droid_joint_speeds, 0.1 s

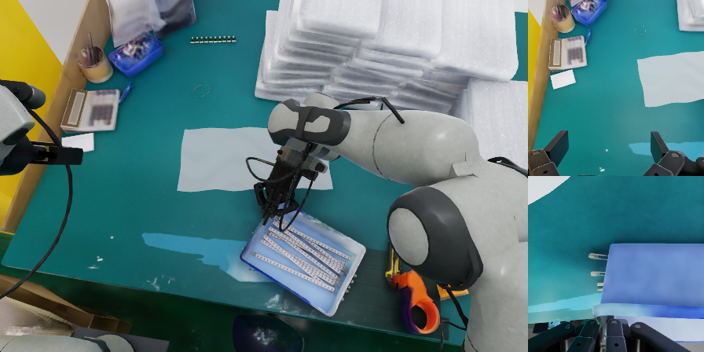R joints 13 44 15 -98 27 106 35, 397 26 51, -69 29 -67, -40 -92 0, 5. L joints 7 -63 4 -162 1 127 7, 348 398 394, 47 2 -88, 2 -100 -1, 88. Camera 78 -17 957, 44 6 -90, 14 -99 0

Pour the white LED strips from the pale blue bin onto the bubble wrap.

[-0.01, -0.18, 0.00, -0.04, 0.02, -0.13, 0.05, 1.00, 0.00, 0.00, 0.00, 0.00, 0.00, 0.00, 0.00, 0.00]
